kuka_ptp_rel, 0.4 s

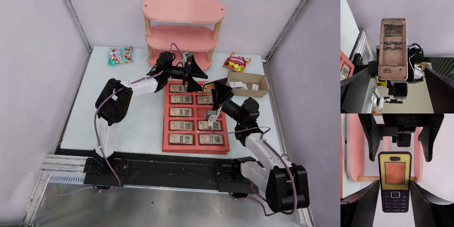R joints 11 56 21 33 -38 -90, 314 -165 248, 65 76 -1, 1 1 100, 49. L joints -34 120 85 33 60 -89, 337 -114 257, -6 -100 -1, 1 -1 100, 86. Camera -199 10 946, 47 1 -88, 6 -100 2

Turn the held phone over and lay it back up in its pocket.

R: PTP_REL {A1 0.06, A2 -0.03, A3 -0.08, A4 0.26, A5 -0.40, A6 0.12}
R: GRIP(4.8)
L: PTP_REL {A1 -1.05, A2 0.09, A3 0.11, A4 0.02, A5 -0.02, A6 -0.11}
L: GRIP(86.1)
